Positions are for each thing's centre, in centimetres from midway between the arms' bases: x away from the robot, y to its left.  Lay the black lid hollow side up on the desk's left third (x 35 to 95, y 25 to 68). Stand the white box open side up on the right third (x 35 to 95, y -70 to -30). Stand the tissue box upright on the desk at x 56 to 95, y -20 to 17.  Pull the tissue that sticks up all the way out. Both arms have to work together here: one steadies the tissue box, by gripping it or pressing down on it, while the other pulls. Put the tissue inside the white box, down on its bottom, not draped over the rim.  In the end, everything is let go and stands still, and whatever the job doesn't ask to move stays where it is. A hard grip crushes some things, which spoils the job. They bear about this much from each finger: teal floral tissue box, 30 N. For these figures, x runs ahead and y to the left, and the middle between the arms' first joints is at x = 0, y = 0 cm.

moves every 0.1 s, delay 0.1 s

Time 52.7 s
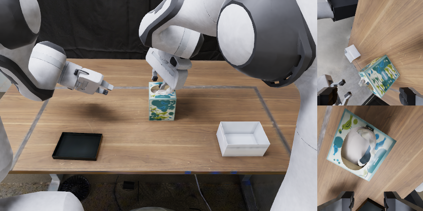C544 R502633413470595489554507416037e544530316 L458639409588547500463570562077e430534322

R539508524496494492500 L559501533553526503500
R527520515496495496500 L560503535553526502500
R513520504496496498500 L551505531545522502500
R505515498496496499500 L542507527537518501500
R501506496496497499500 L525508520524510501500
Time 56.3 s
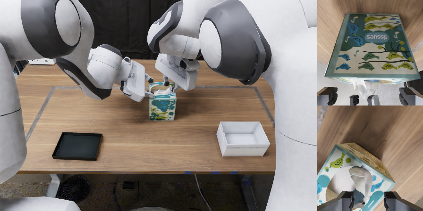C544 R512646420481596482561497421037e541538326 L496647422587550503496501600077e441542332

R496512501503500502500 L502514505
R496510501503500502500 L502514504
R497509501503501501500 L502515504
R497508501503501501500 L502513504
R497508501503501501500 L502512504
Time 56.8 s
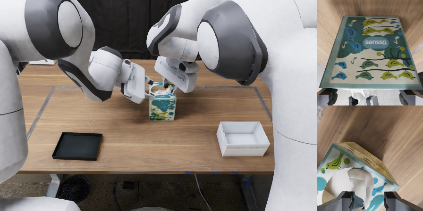C544 R512648419481596482561497421037e540538326 L496649423587550503496500600077e441544334

R497508501503501501463 L502511503
R497508501503501501463 L502511503
R498507500502500501479 L501511503
R499505499501500501492 L501511503
R498504498500500501493 L501511502
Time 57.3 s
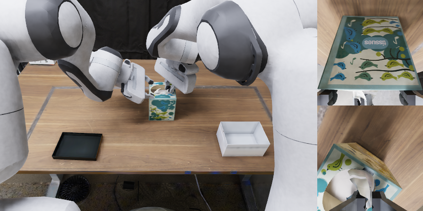C544 R511648420480597484561499421007e540538327 L496650423587549504496500600077e441544334

R498504498500500501494 L501511502
R498504498500500501494 L501511502
R498498498 L501511502
R498492498 L501511502
R498474498 L501511502
R498456498 L501511502
R499433498 L501511502
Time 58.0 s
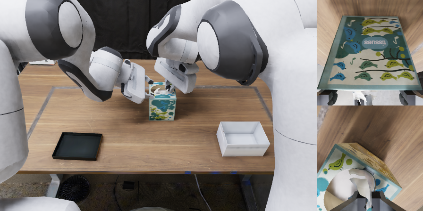C544 R511646420479597485561501421006e541537325 L496650423587549504496500600077e441544334

R501416496 L501511502
R504411496 L501511502
R506412495498501497494 L501511502
R507439495498501497494 L501511501
R507465495498501496494 L501511501
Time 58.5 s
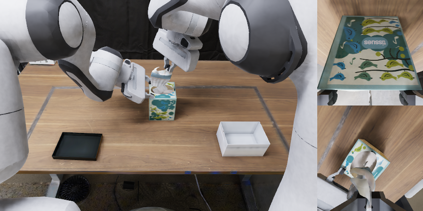C544 R509621421476596486562504421006e546531318 L497650423587549504496500600077e441544334

R507486496497501496494 L501511501
R507497497497501495494 L501511501
R507498498497502495494 L501511501
R507498498497502495494 L501511501
R505497499498501496494 L501511501
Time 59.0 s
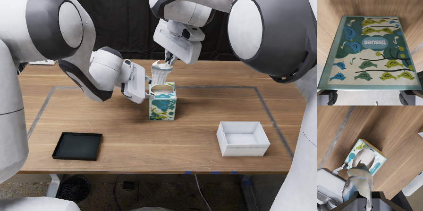C544 R510615420477596485561503421006e547529316 L497650423587549504496500600077e441544334

R503496501 L500511501
R501497502 L501511501
R500498502 L501511501
L501511501
L501511501
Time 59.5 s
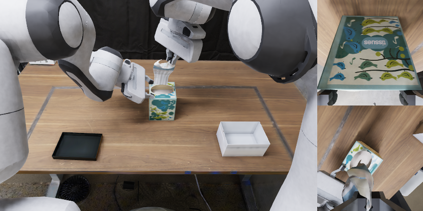C544 R511614419480597484561500421006e547529316 L497650423587549504496500600077e441544334

L501511501
L501511501
L501511501
L501511501
L500511501
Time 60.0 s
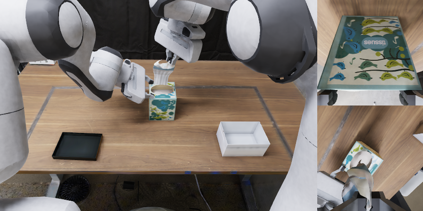C544 R511615420480597484561500421006e547529316 L497650423587549504496500600077e441544334

L500511501
R514499493503493502495 L499503501
R527498487505485503495 L499495501
R551497476509472505495 L492482501
R570495465512463507495 L486469500
R581493457515458509495 L474461498
R585492452517455509495 L465456495
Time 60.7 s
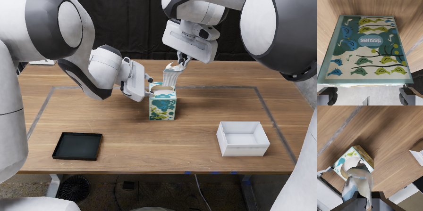C544 R528614416482597485583507444006e553525310 L495646426587549506495498600077e440543333

R583493449518454509495 L463461491497501500500
R580494448518453508495 L466468487497502500500
R577495448519452508495 L478479485496502501500
R576496450519452507495 L489487484496502501500
R575499451519452506495 L496491485496502501500
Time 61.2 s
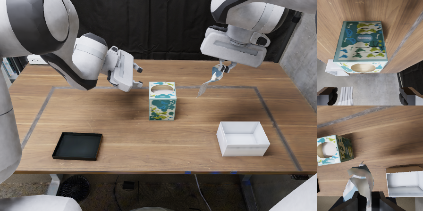C544 R562612402480597490598520501006e566519295 L484637427587549507494497600077e437539329

R574502452520452505495 L499493485496502501500
R562524457519456504495 L498493486496502501500
R551544461517460503495 L498492487496502501500
R528563471512473502495 L498492489497501501500
R511573480508484501495 L498493493
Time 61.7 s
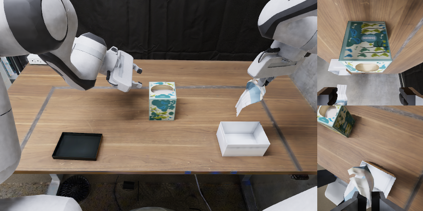C544 R589620388478597497583521552006e572518287 L485636424587550504496500600077e437538328

R499575489506492501495 L498496496
R496574494504495500495 L499499498
R497573497503497500495
R498572497503498499495 L501503501
R499569498503499499495 L501503502
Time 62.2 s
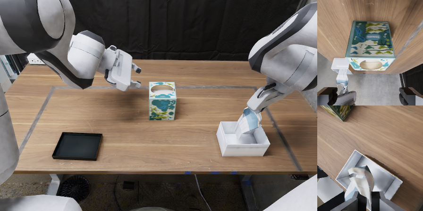C544 R589642385477597497579521558006e570520298 L484635423586550504495501600077e437536326

R500566497503499499495 L501502502
R501560497 L501502503
R503554497 L500502503
R504542498 L500502503
R504533500 L500502503
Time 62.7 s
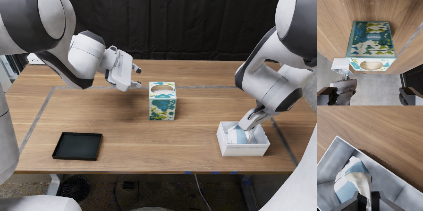C544 R588665383476597497579521558005e563527316 L484635422586550503496501600077e437536326

R504520501503500499518 L500501503
R503511502503500499518 L501501503
R503506502503500499516 L501501503
R502503501503500499500 L501501503
R502503500503500499500 L501500502
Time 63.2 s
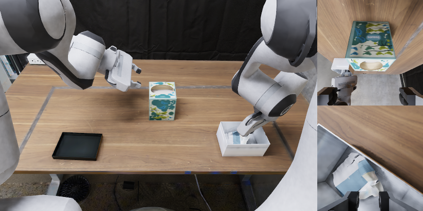C544 R588670383477597497578521558023e562530321 L484635423586550503495501600077e437536326

R502503499
R501503498
R501503497
R500502496
R499501497
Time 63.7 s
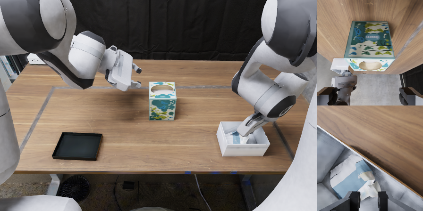C544 R589671384478597499579519559022e563530322 L484635423586550504496501600077e437536326

R499500498
hold
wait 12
R500488500
R500477499
R500454499
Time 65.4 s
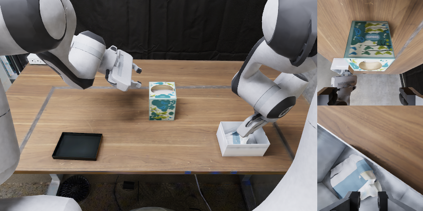C544 R589669384478598500578518559022e564529318 L484635423586550503496501600077e437536326

R499435497
R496423495
R494417493498502503500
R494440491498502503500
R495465489498502502500
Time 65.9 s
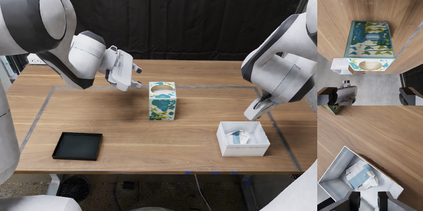C544 R589648386478598502578516560022e568522304 L484635423586550504496501600077e437536326

R497487489497501500500
R499500490495501499500
R500504493495501498500
R501503495495501498500
R501502498496501499500
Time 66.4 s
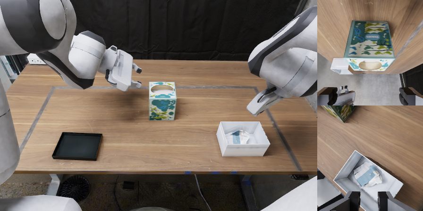C544 R588642384477597502578517560022e571519294 L484635423587550504496501600077e437536326

R502501499
R502500501
R502500502
R502499503
R501499503
